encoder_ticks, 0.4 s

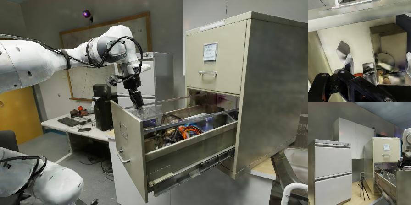R joints 6 -42 -17 -121 -15 88 30, 327 -143 380, 12 -9 -99, 62 79 0, 80. Camera -165 -553 590, 81 53 -24, 54 -84 -5
2121,1573,1860,667,1873,3048,2392,80

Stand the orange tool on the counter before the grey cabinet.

2133,1903,1720,941,1973,3031,2294,80
